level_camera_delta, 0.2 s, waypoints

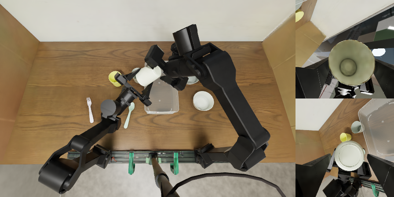R 31 455 263, -57 75 33, 70 65 -28, 77. L -8 500 264, 67 -26 70, -67 -60 43, 69. Camera 788, 0 95 32, 100 0 0

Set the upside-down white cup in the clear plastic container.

R494508503500500500502 L500500500500500500489
